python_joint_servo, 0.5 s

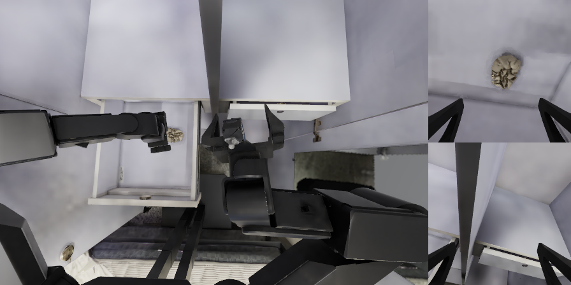R joints -93 53 83 -139 -37 -65 81, 421 -207 262, 93 3 -35, 14 -95 28, 99. L joints -71 -171 44 95 -77 6 51, 416 50 -24, 1 6 -100, 98 20 2, 92. Camera 330 -160 590, 10 2 -99, 3 -100 -2
right.servo_j([-1.617, 0.933, 1.446, -2.421, -0.652, -1.140, 1.417])
right.gripper.move(0.099)
left.servo_j([-1.246, -2.980, 0.766, 1.659, -1.340, 0.097, 0.883])
left.gripper.move(0.092)

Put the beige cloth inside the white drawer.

left.servo_j([-1.193, -2.941, 0.822, 1.722, -1.316, 0.089, 0.935])
